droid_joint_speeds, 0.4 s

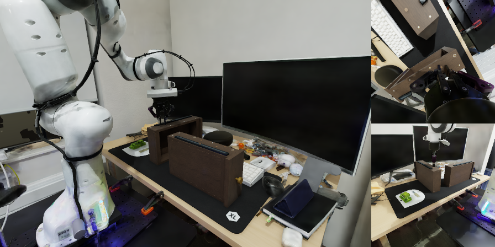R joints 13 -12 3 -143 -1 132 -35, 432 119 216, 0 -1 -100, -78 63 -1, 19. Camera -164 -589 488, 70 65 -29, 67 -74 -3

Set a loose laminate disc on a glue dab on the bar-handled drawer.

[-0.01, 0.00, 0.01, 0.00, 0.00, 0.00, 0.00, 0.78]
